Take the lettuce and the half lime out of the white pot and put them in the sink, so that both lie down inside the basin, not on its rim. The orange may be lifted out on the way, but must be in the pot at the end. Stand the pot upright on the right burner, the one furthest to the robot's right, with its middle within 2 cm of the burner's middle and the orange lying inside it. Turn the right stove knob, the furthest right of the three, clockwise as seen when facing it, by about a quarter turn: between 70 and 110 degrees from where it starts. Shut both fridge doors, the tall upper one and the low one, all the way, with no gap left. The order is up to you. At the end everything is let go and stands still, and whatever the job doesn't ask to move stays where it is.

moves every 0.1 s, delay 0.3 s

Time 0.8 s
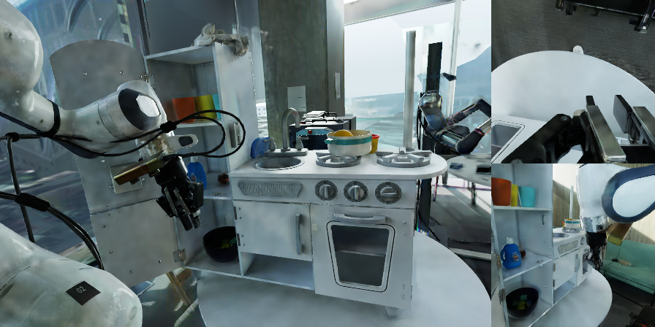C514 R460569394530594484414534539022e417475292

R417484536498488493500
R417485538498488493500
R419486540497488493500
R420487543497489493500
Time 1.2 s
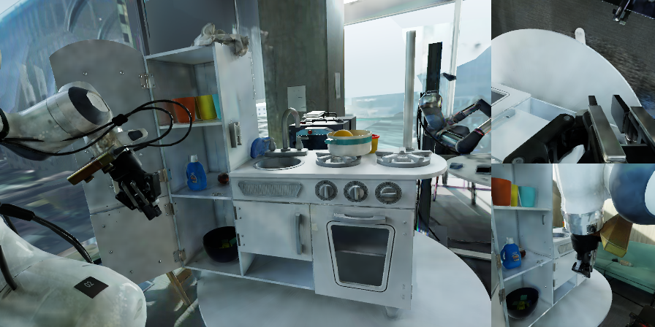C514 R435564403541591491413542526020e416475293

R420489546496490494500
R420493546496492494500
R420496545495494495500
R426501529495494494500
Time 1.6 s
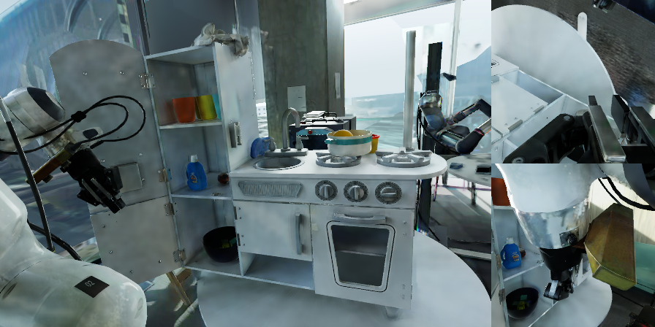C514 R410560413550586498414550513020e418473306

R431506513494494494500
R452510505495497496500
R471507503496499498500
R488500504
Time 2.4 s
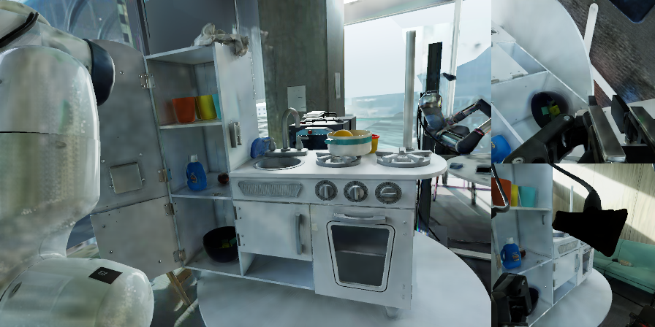C514 R378562421561579501421561498020e427478349

R499498501
hold
hold
hold
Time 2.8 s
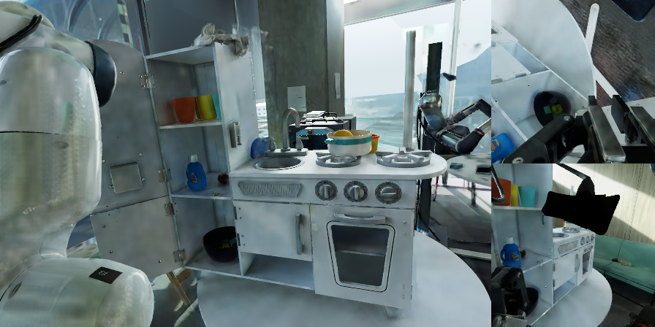C514 R378559422561579501421561499020e427479350

hold
hold
hold
hold
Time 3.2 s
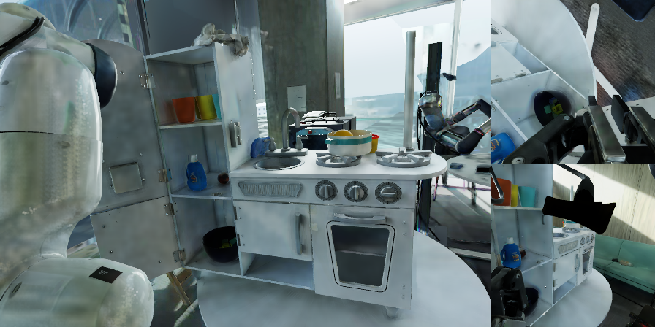C514 R378560422562579501421562499020e427479350

R490503508501498498500
R480507517501495495500
R464514530501492492500
R451523541500490491500
R448530549499490490500
R451533553498490490500
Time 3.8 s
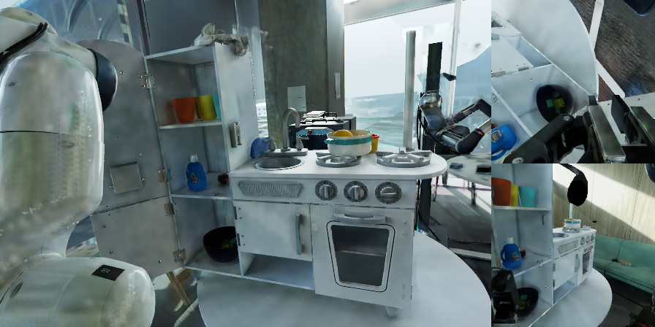C514 R376559425564576505424565497020e424482354

R460533556497490490500
R468530558496490491500
R485525556496492492500
R499520553496493494500
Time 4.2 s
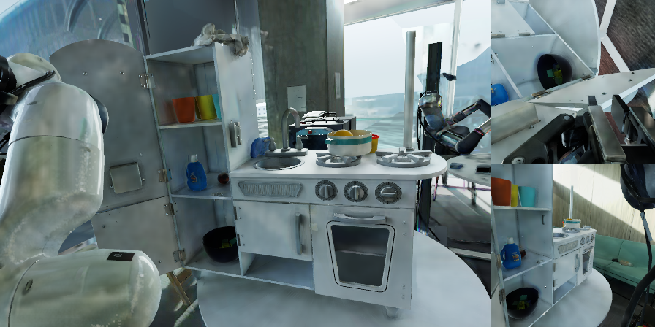C514 R362566438572568516432573492020e412495367

R517514543496496496500
R529509535497497499500
R537505525497498501500
R541504518498498502500
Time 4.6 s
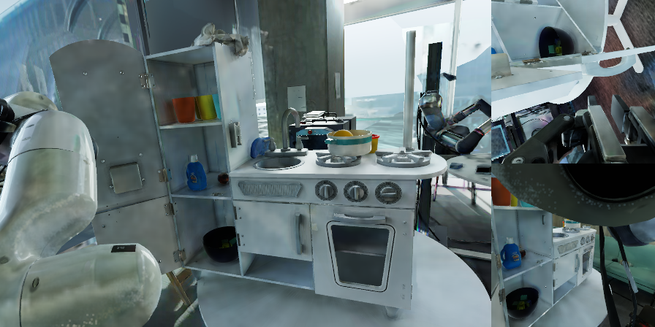C514 R358575453576561522440579486020e401509373

R541502501498499503500
R539500484498501503500
R536498469498503504500
R534497461499505505500
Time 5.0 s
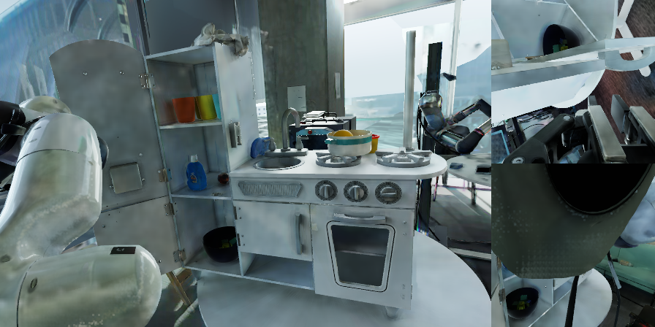C514 R368578461577561519441579487020e405510376

R536497459500505506500
R539498457500506505500
R547499455500508506500
R553500451500509506500
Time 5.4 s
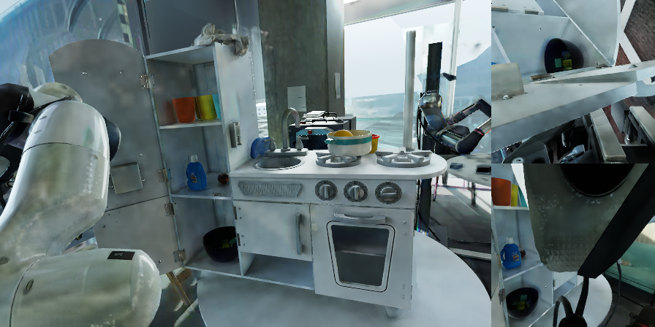C514 R378578456577563513438578489020e413503374

R558500451500510506500
R562500450500511506500
R568500455500509503500
R572500459501507501500
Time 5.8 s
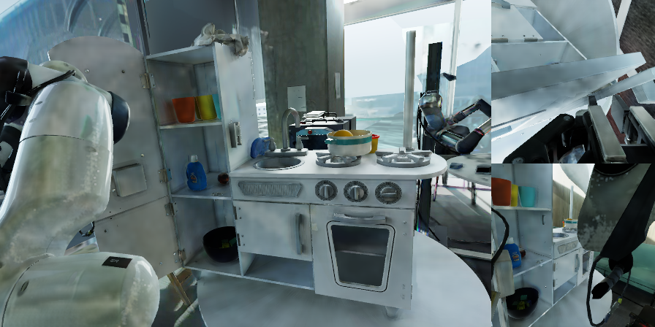C514 R389577446574567505433574495020e422493368

R575501467501504498500
R576501473501502497500
R569501480502495491510
R562500485503488485510
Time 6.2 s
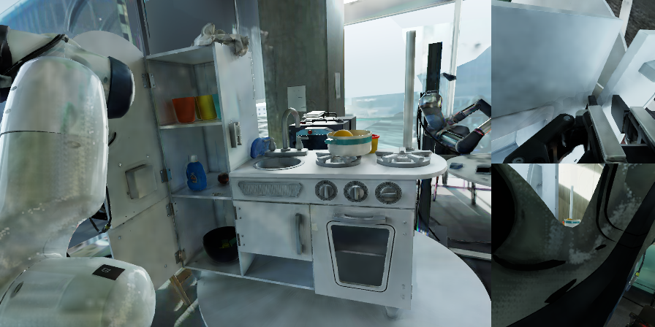C514 R406577436573569498431573502020e430483357

R556499491505482479507
R551499495505479476500
R549500499506479476500
R549500502506479476500
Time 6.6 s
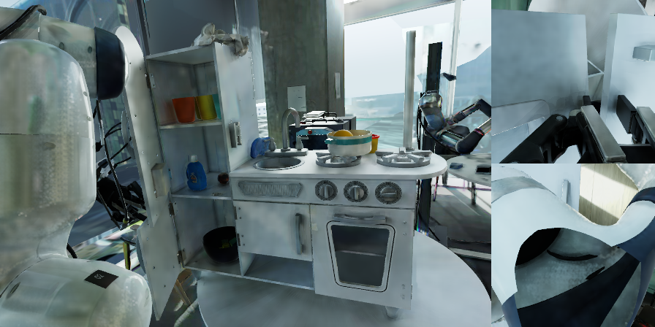C514 R425577433580560502440580502031e432478348

R548501505506479476500
R547501508506479476500
R545500510506480476500
R544500511506480475500
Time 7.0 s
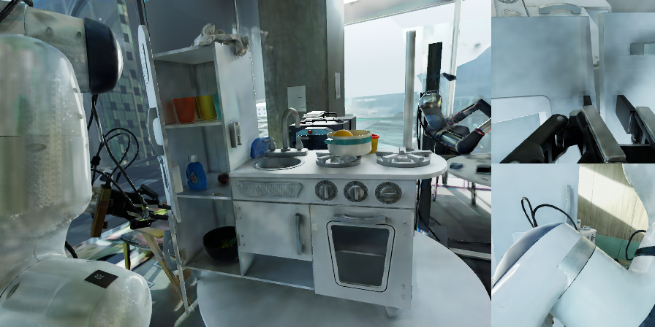C514 R438576435590536523463593497030e431476345

R542502513505482477500
R540505515503484480500
R537507516501490487500
R535507517499496493500
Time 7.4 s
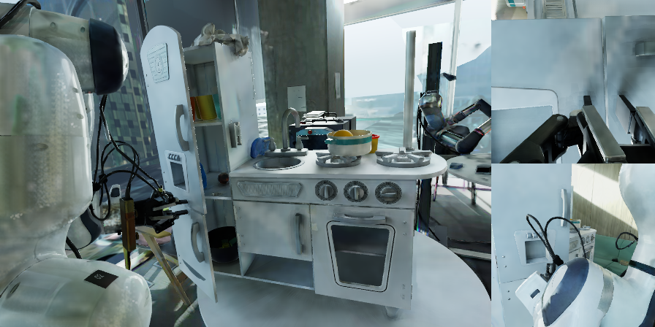C514 R450574441589509545490599501030e433477347

R529506515
R523505513
R518505510
R515507508497501501500
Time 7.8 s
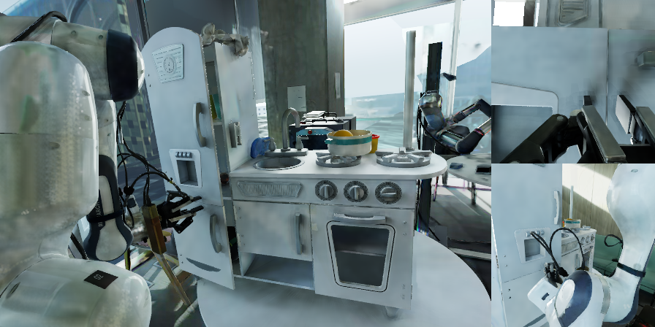C514 R460575448584495555504600504030e436480352

R514508506496500501500
R513508505496500501500
R513509505496500501500
R513510505495501501500
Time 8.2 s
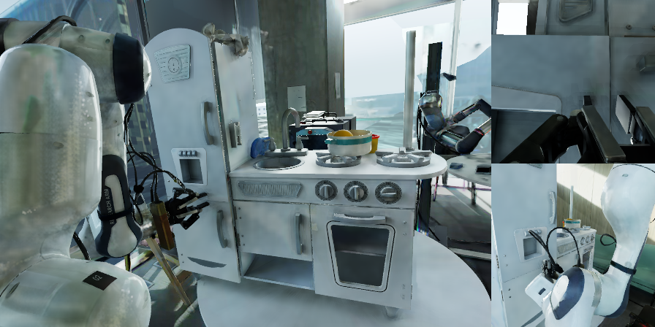C514 R463574452584493554505600506030e438481354

R512510503495501501500
R511510501495501501500
R510510500495500501500
R510509500495500501500
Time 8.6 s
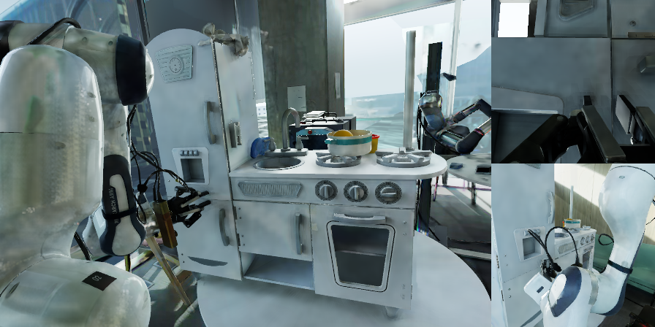C514 R464573453584492554505600507030e439481355

R510509500495500501500
R510509500495500501500
R510509500495500501500
R509508500495500501500
R509508500496500501500
R508506500497500501500
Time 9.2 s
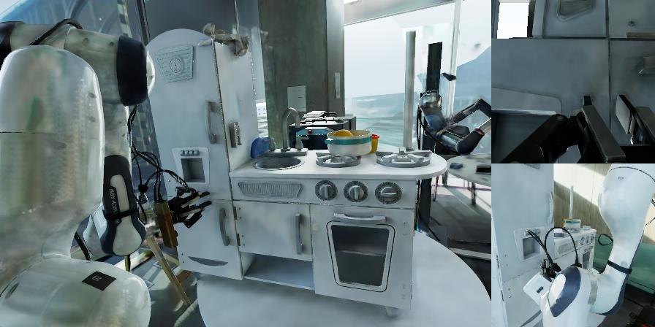C514 R465574454584492554505600506030e439481355

R507504501
R506502501
R505500501
R504499502
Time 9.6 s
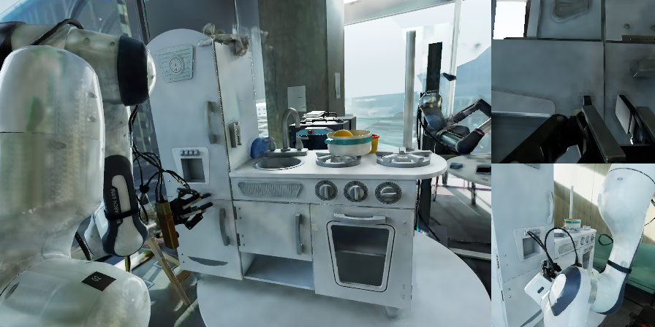C514 R466576453584494554505600504030e439481355

R503498502
R503498502
R503498502
R503498502
R503498502
R503498502
R503498502
R503498502
R502496488499501500500
R501494474498501499500
R495480459499501501490
R486466446500501503490
R497440444499501510493
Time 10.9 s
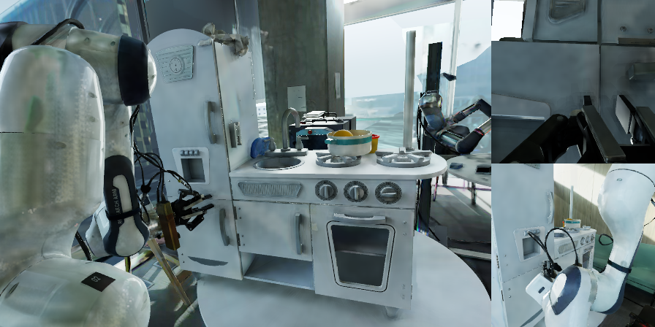C514 R466577453584495554504600502030e439481354

R512418447498501516500
R535406452496502520500e448482332
R552397454497503522500e455498341
R560391457499504523500
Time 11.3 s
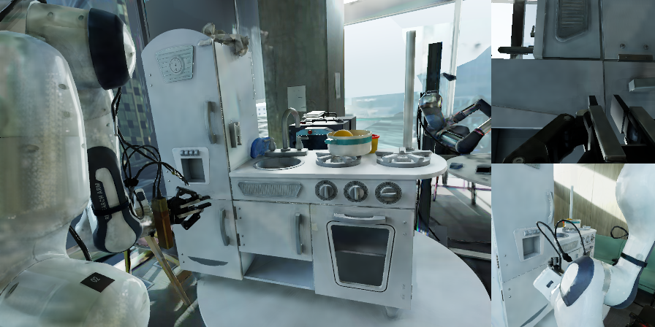C514 R466572445584504554496600498020e435475340

R558399460498504523500
R557421465496505525500
R558439474493505526500
R560454486492504525500
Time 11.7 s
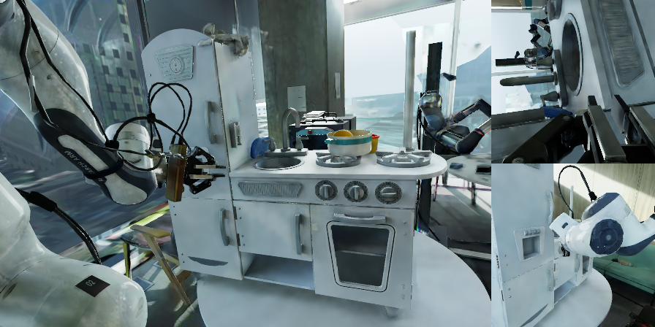C514 R483545437582528550473596491020e426471304

R560464495491504525500
R558474505491503524500
R557480513490502524500
R557487520490503523500
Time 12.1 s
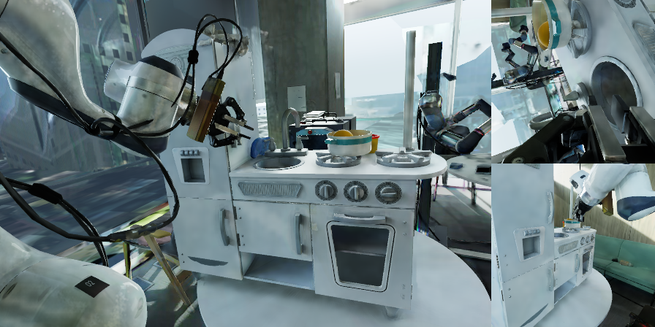C514 R505520427576548544451587489020e427474288

R557490527489502523500
R555490534489502522500
R554489539489501522500
R555489546489500521500
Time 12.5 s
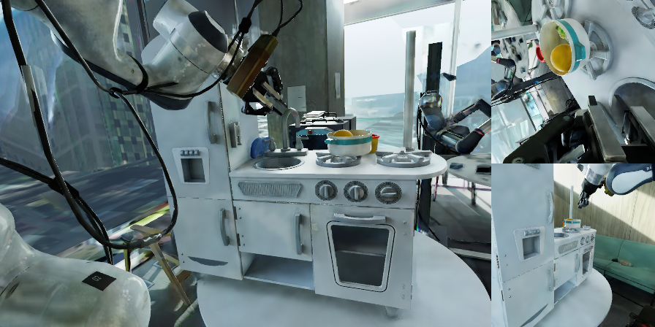C514 R527509425565565539434574487020e436472294

R556490550489499521500
R535497547491498516500
R535514546489497516500
R537530542488497518500
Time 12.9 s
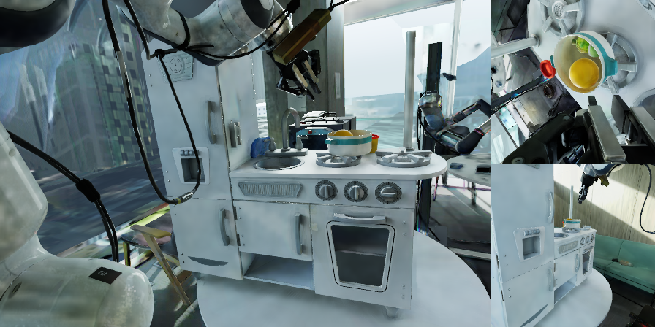C514 R550502429553578533421559484020e446471312

R527531534490497516500
R524540528490498515500
R515548524491499516500
R507551519492500517500
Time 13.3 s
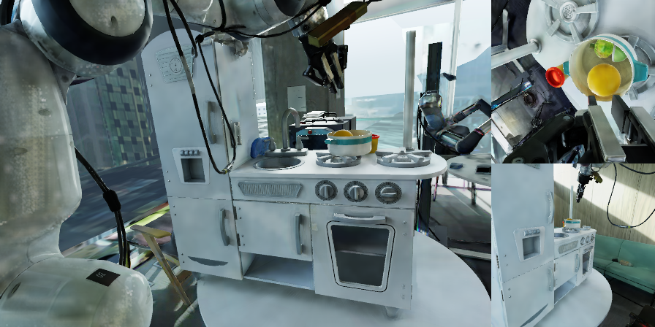C514 R566502435542587526414547480020e455475335

R503551515493500518500
R498550510494500519500
R493548506495501520500
R487536509497500516500
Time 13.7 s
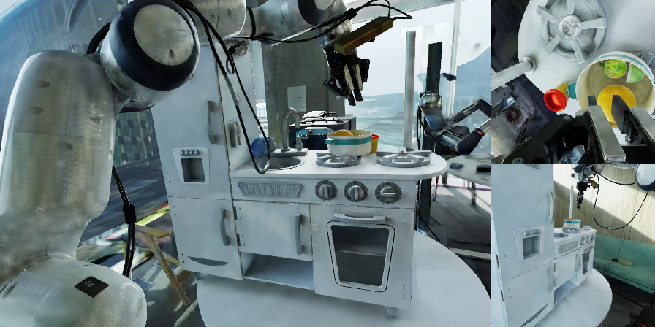C514 R577512435534593517410537479020e466485350

R482524514499499512500
R477515519500497510500
R473511521501497509500
R472511521501497509500
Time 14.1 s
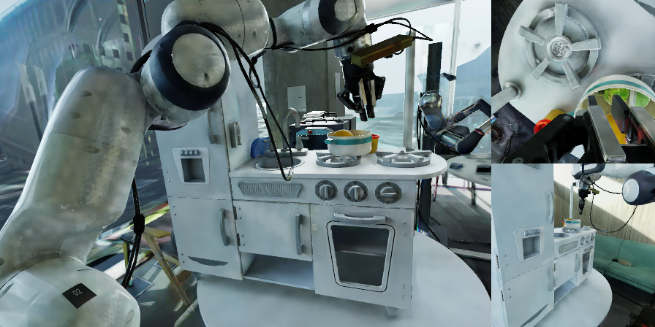C514 R583522431524596511405526481020e475493355

R473513519502497509500
R479513515501498507500
R487510509500499505500
R493505504
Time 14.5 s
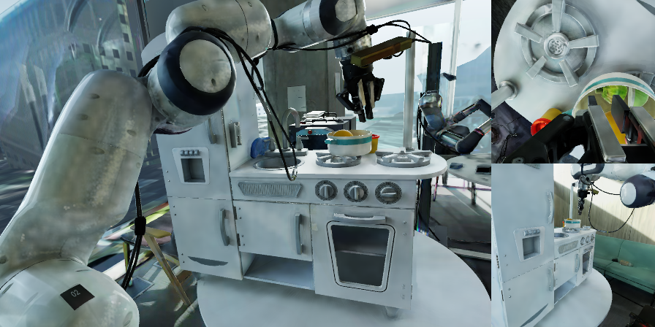C514 R581523433522597511405524479020e476495356

R498501501
hold
R501498499
hold
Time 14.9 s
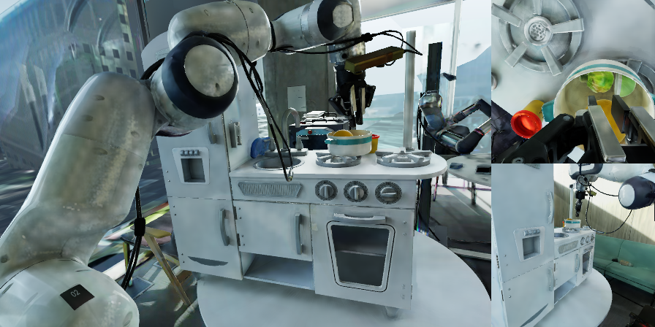C514 R577526436516598511404518477020e477496357

hold
hold
hold
hold
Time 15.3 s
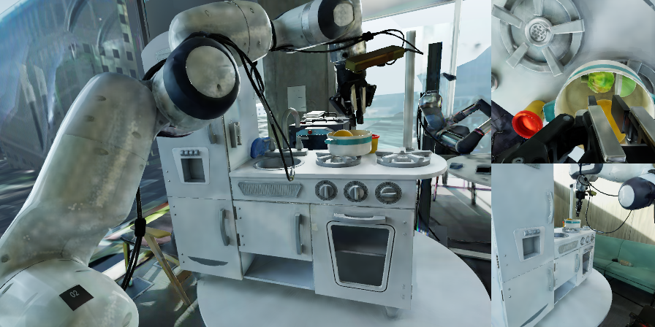C514 R577526436516598511404518478020e477496357

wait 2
R500511500496500502500
R499521501492501503500
R502526503493501502500
R507528504495501500500
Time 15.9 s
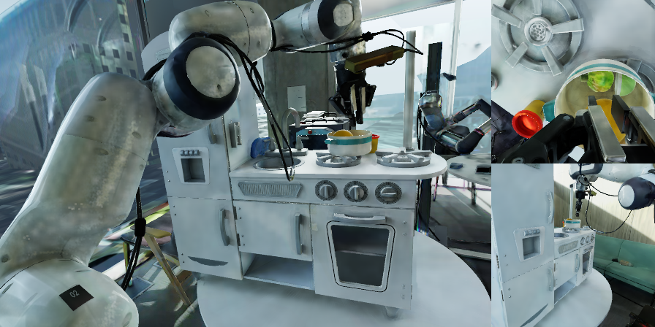C514 R576526436516598511404518478020e477497358

R508527503
R508524501
R507515500
R505508498
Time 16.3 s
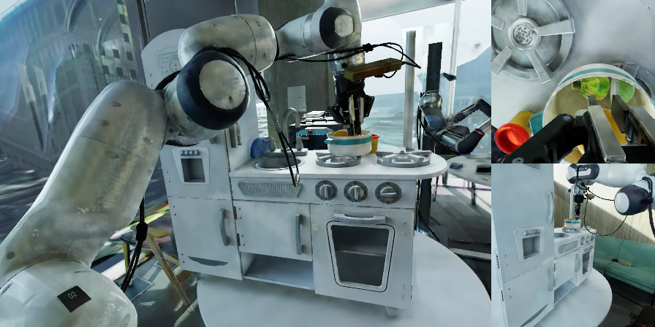C514 R576534437511599505403512478020e480501360

R503502498
R501500497
R499500497499499499522
R497500497499499500522
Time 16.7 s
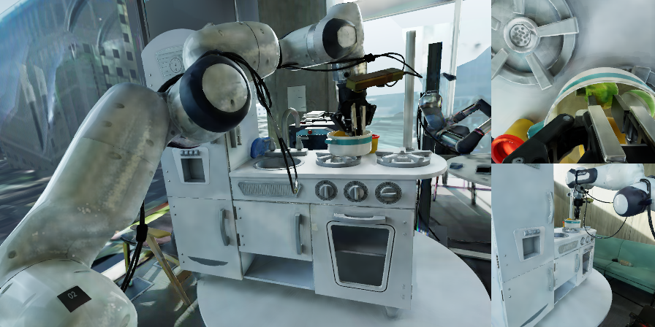C514 R577538437512599505403512478020e480502361

R498504497500500500519
R500509497500500500509
R500514497
R499517497
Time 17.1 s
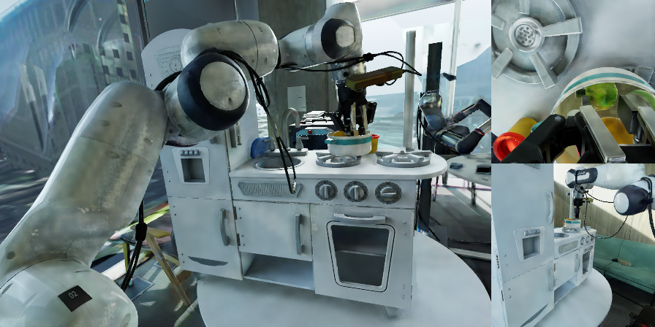C514 R578538438514599505404514478037e479501361

R499513497
R498508497
R498504496
R498504496
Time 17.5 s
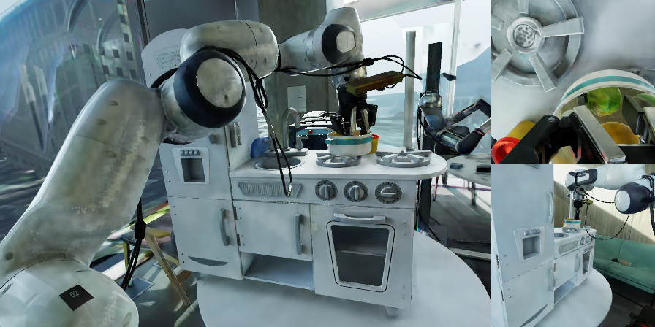C514 R578541438514599505404515478042e478500360

R498503496
R499503497
R500502498
R500502499
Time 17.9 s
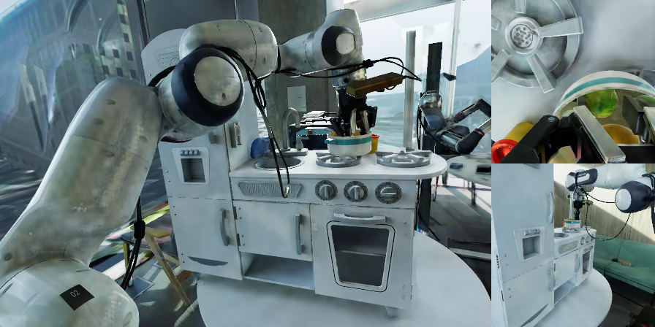C514 R578541438514599505404515478042e478499360

R500502499499499501462
R501502499499499500462
R501499499499499500465
R501497499499500501473
